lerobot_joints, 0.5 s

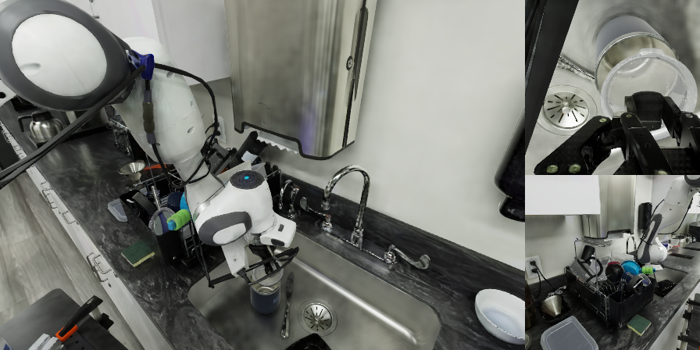R joints -19 35 1 -130 17 177 0, 533 -189 -5, 20 -3 -98, 58 81 9, 30. Camera 77 -467 618, 73 47 -50, 53 -85 -3
{"j1.pos": -18.8, "j2.pos": 35.4, "j3.pos": 0.9, "j4.pos": -129.8, "j5.pos": 16.6, "j6.pos": 176.6, "j7.pos": -0.2, "grip.pos": 34}

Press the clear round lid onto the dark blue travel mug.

{"j1.pos": -19.4, "j2.pos": 35.6, "j3.pos": 1.4, "j4.pos": -131.1, "j5.pos": 17.1, "j6.pos": 178.1, "j7.pos": -0.8, "grip.pos": 1}
